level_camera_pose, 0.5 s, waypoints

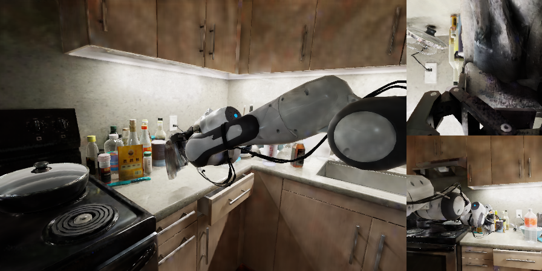R -91 183 850, -55 39 74, -81 0 -59, 79. Camera 396, 0 18 98, 100 -3 0
R477546462445539574419500441079

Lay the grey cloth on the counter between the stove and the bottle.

R476549462446542573420500440039
